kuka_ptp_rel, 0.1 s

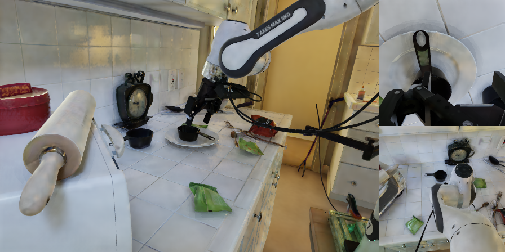R joints -7 -4 -9 -131 1 145 13, 563 -153 102, 29 -6 -95, 45 89 8, 81. Camera 323 639 360, 30 -90 -31, -94 -34 6

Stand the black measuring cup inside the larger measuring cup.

PTP_REL {A1 -1.10, A2 0.13, A3 0.19, A4 -0.50, A5 0.12, A6 0.70, A7 -1.56}
GRIP(80.4)
